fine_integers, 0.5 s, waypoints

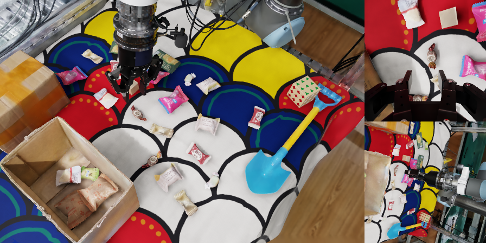R 496 -16 107, 19 3 -98, -94 28 -18, 45. Camera 784 327 744, -41 -28 -87, -62 79 4
49589,-1557,10695,-17768,23741,-1351,4505

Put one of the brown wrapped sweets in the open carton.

49531,-1632,1504,-18685,25276,36,4550
